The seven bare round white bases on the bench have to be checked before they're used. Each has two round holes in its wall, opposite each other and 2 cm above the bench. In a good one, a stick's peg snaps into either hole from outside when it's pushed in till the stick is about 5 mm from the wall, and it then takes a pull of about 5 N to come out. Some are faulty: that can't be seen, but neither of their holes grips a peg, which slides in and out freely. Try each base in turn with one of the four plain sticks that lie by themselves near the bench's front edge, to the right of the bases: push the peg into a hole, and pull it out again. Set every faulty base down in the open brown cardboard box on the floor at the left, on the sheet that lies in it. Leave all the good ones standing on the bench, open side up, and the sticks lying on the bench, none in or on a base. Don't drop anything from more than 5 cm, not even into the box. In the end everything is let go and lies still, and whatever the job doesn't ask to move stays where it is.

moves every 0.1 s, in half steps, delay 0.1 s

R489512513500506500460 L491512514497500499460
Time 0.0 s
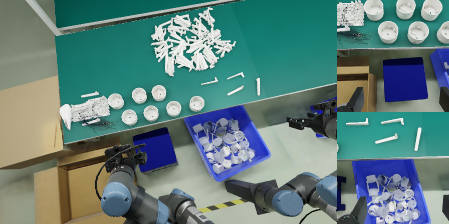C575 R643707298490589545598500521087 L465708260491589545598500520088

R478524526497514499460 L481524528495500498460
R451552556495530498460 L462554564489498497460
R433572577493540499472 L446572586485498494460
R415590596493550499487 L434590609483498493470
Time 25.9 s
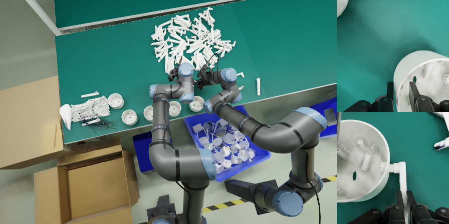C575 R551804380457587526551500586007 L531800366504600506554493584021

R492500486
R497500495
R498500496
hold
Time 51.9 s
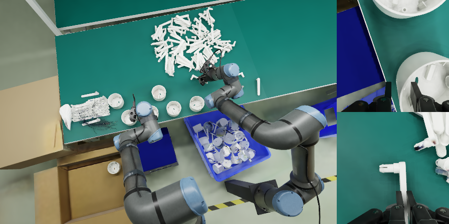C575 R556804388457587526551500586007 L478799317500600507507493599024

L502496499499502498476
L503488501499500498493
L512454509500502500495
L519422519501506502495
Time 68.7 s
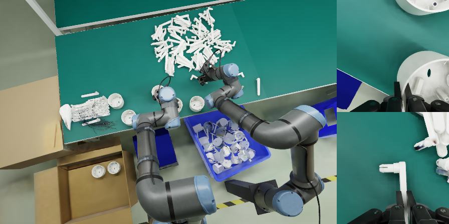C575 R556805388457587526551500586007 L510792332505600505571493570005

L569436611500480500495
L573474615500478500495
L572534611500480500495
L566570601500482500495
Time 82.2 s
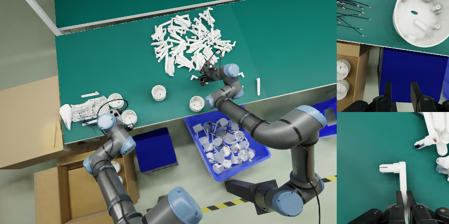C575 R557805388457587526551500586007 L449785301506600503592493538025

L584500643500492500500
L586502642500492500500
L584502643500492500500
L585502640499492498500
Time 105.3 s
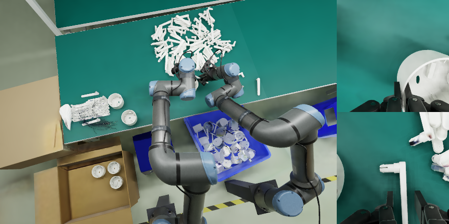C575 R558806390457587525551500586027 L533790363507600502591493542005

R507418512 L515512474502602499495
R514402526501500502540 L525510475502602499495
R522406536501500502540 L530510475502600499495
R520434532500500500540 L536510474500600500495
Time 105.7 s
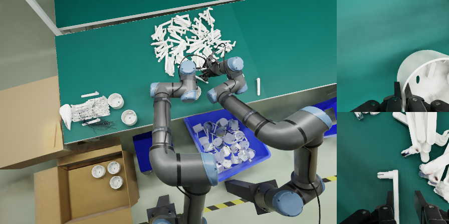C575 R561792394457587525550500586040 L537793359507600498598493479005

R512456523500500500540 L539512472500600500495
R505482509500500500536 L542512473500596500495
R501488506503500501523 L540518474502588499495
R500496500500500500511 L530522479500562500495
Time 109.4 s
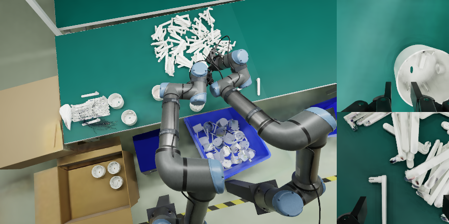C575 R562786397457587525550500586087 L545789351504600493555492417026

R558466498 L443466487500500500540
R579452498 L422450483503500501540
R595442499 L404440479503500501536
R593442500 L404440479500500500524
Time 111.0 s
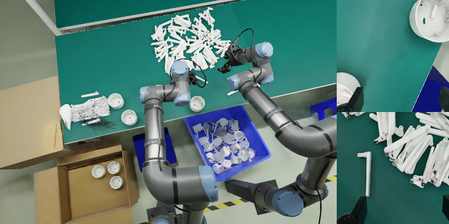C575 R585772396457587525550500586087 L521776346504600494555493417088

hold
hold
hold
hold
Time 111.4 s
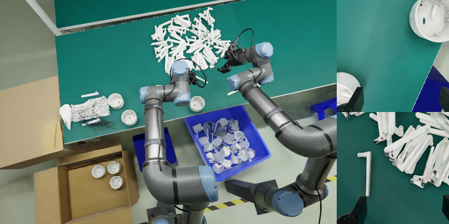C575 R585772396457587525550500586087 L521776346504600494555493417088

done
